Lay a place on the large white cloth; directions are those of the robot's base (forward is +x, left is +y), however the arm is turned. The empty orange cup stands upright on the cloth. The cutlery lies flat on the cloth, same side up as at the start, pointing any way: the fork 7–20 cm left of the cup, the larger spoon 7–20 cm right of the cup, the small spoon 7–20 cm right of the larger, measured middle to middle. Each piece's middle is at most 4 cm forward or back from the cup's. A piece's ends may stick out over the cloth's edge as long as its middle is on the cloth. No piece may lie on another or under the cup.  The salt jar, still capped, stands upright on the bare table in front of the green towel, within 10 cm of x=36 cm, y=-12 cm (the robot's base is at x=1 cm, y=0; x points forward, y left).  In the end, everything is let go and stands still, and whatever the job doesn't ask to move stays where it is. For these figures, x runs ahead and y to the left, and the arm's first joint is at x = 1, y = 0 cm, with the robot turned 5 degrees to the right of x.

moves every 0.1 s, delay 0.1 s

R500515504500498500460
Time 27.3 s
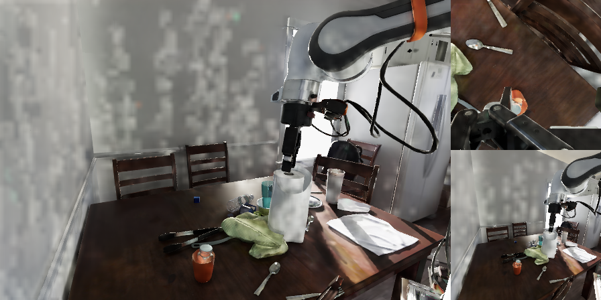C513 R539546385490599488461485409088e642473322

R500530508501496500460
R499554515503484498460
R499571521504474497462
R500584526506464496472
R499591529507458495483
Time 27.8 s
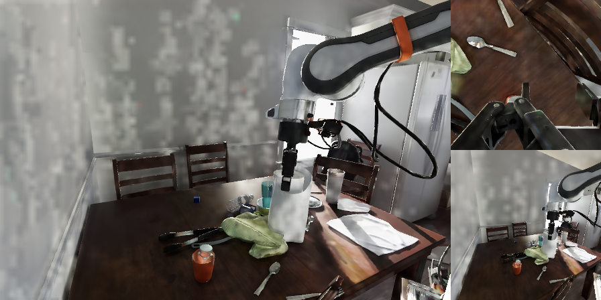C513 R539561388493599489474487404049e638471325

R498593529507455495493
R498593529507454494500
R497592529507453494500
R497592530507453495500
R497592530507453495500
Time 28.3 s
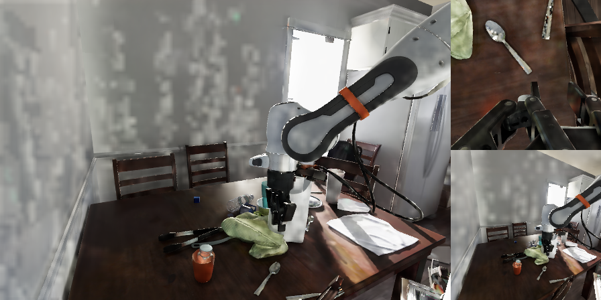C513 R539595397504600496528495404037e620469338

R497592530508453495500
R497589529507458495500
R497587527506462495500
R497574523504474497500
R496562520503484498500
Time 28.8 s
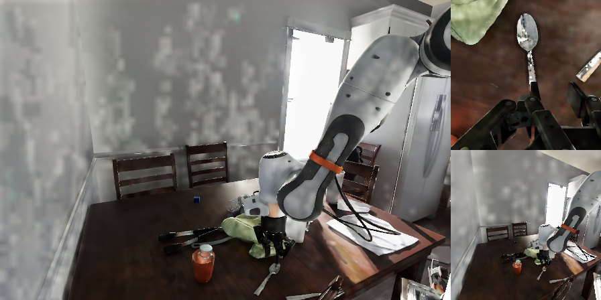C513 R540628405509599508572499431037e596475352

R494538517502492499500
R493519515502495500500
R493505513501497500500
R494498511501497501500
R496496509
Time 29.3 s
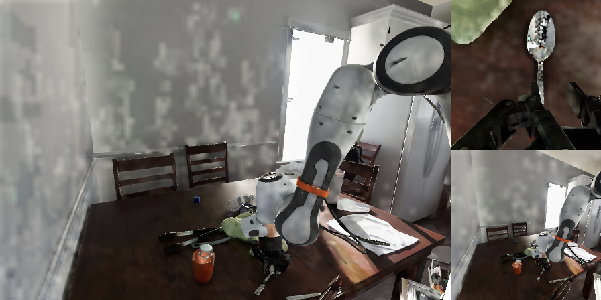C513 R539641407510599509578498437037e583483359

R498496508
R499497506
R500498504
hold
hold
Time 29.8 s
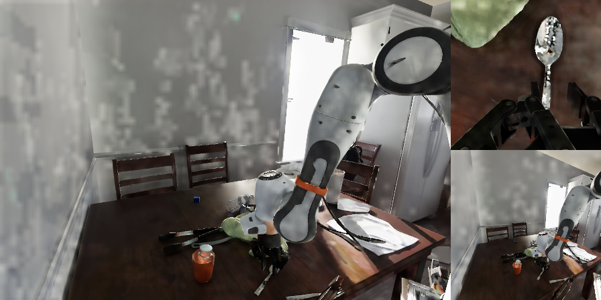C513 R539640410509599510579499438037e583483360

hold
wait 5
R497504498
R496508497500502500500
R497512498
R498516499
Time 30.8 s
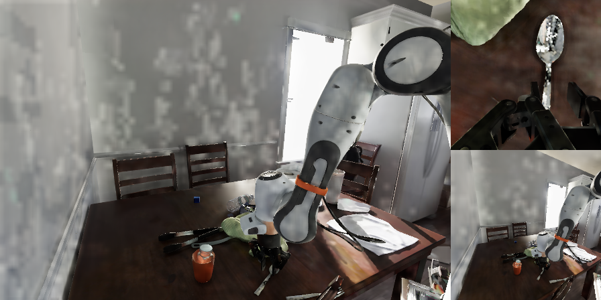C513 R538640409509599510579499439037e583483360

R499519500
R499520501
R498519502
R498517503
R497513503
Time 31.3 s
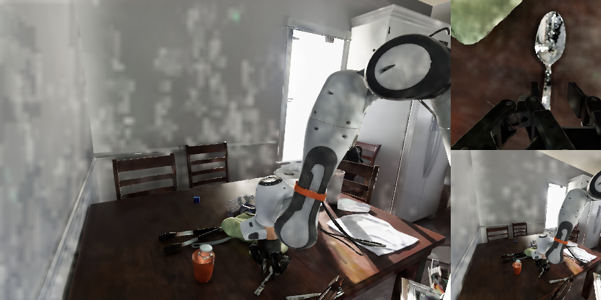C513 R539644409509599510580499440037e581485361

R497509503
R498507502
R498506502501503500500
R498506502501503500500
R498505501
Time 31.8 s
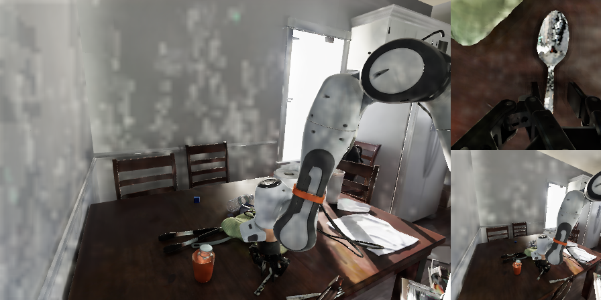C513 R538646409509599510579499439037e579486362

R499504501500501500464
R499503501500500500464
R499501500500500500467
R500500500500500500478
R500499499500500500488
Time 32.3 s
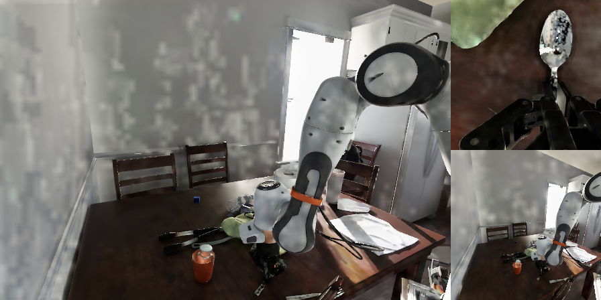C513 R538648410509599510578499438011e578487363

R500499499500500500491
R500499499500500500491
R500499499500500500491
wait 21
R503484500
R505469500
R525455499500503499491
R545445499500506499491
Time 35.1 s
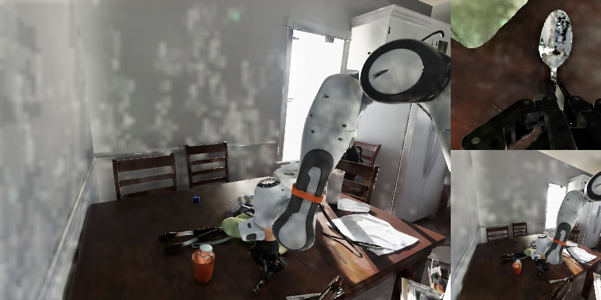C513 R538644410509599511578500437009e581485361

R570452498500512499491
R587463496499517500491
R596477497499521500491
R599487499499524500491
R595493510499525500491
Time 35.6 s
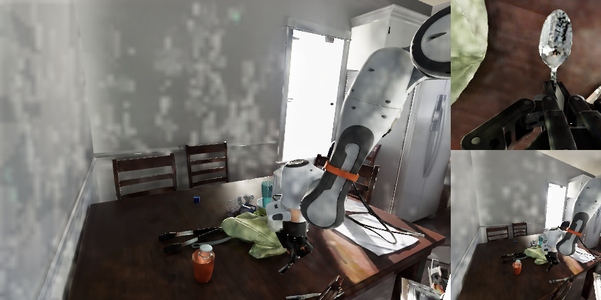C513 R563631412512599509565499424009e600475355

R590495521500525501491
R584496534501525501491
R580497543501525501491
R577498550501524501491
R575499557501523501491
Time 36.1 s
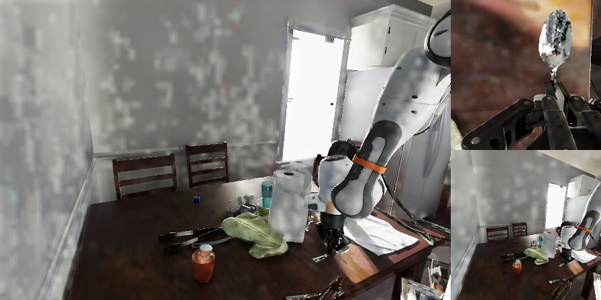C513 R597630419514599503534499406009e613472356

R575500564501522500491
R576503568500522498491
R576505570499522497491
R575507571498522497491
R573509572498522497491
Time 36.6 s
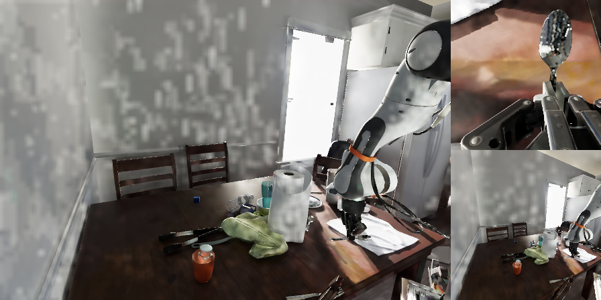C513 R625627439512599502502502400009e614475364

R571510573497522498491
R568511574497522499491
R566513576497522499491
R565516577497522500491
R564519578497523500491
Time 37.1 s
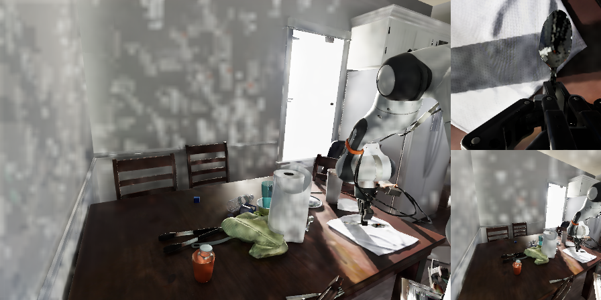C513 R652626463514599498470502405009e614484381

R563525578497522501491
R562532579497520501491
R552544570498514501491
R542554561498509501491
R524558543498505502491
